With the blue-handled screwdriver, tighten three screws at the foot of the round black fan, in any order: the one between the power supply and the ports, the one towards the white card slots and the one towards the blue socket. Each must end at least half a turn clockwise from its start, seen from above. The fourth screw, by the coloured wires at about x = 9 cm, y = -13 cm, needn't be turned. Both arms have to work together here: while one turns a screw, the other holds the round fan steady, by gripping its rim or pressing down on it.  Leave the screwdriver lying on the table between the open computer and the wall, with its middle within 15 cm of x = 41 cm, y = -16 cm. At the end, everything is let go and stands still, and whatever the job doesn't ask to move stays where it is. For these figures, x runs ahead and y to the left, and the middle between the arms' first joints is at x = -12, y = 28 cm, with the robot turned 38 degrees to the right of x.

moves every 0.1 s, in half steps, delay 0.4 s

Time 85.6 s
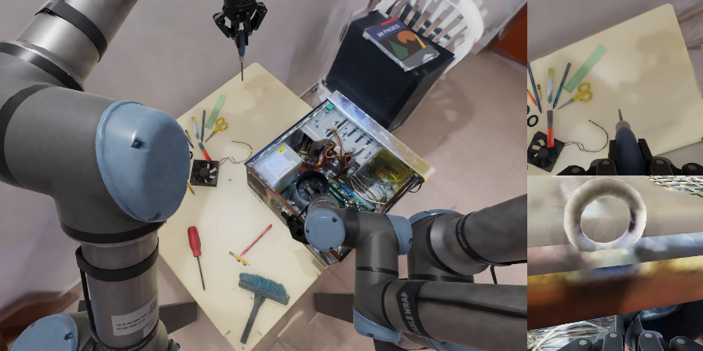C567 R553693316524584549432478570010 L492634407498600502592501538023

L498566513508476512490
L496606517511462519490
L493644519516448525490
L490670519523438530490
L488684513529432533490
L487688506534428534490
L485680497537430531490
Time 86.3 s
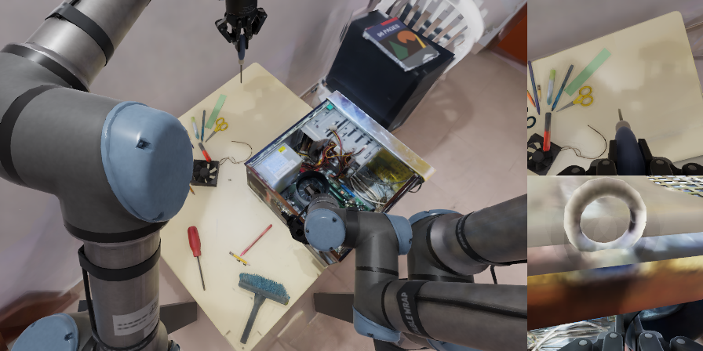C567 R553693316524584549432478570010 L491641409494600505589503546023

L485660492538436526490
L487634488535446520490
L490600488529460515490
L492566488519474510490
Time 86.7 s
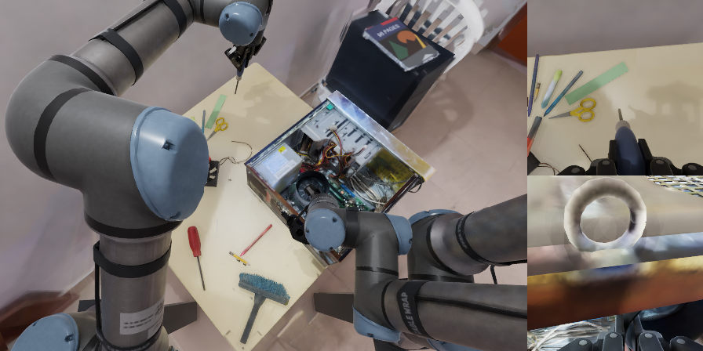C567 R553693316524584549432478570010 L490662411478597512572508569023

L495538491511484507490
L498520494505492503490
L499510496
L500506497
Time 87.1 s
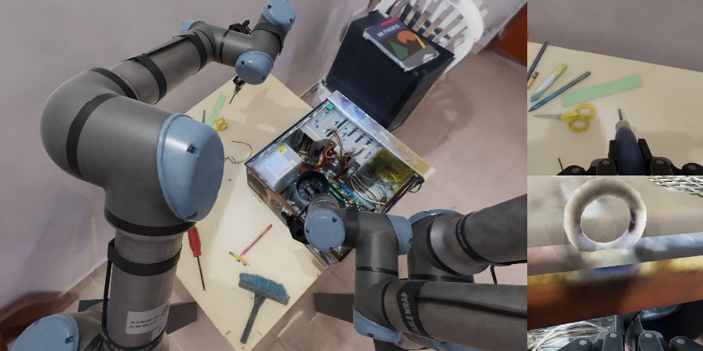C567 R553693316524584549432478570010 L488678410466592519553502585023

L500504497
L500504497
hold
hold
